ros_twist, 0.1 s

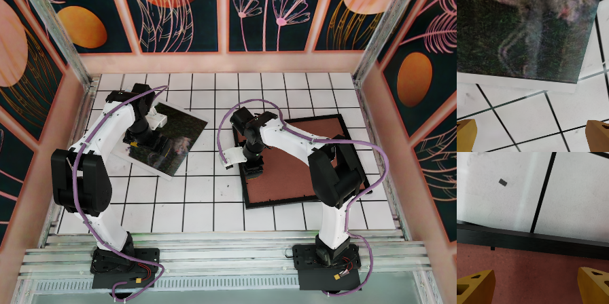R 289 -69 63, -1 16 -99, 96 28 4, 60. L 327 243 124, 5 -1 -100, -37 -93 -1, 78. Camera -165 1 948, 50 -1 -87, -2 -100 0

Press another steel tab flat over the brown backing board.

right_twist: {linear: {x: 0.081, y: 0.008, z: -0.014}, angular: {x: 0.00, y: -0.06, z: 0.28}}
right_gripper: {position: 0.060}
left_twist: {linear: {x: 0.000, y: 0.000, z: 0.000}, angular: {x: 0.00, y: 0.00, z: 0.00}}
left_gripper: {position: 0.080}
